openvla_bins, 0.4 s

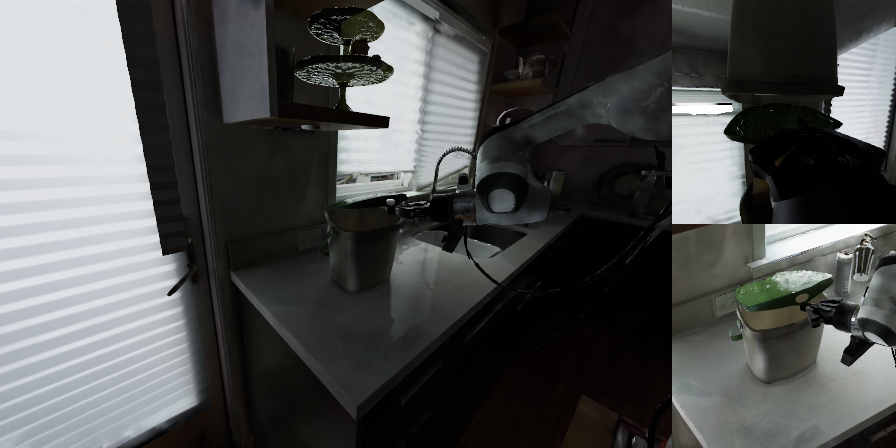R 162 -37 735, -81 2 58, -56 22 -80, 0. Camera 434, 3 -96 -29

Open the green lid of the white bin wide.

101 68 145 131 126 134 0
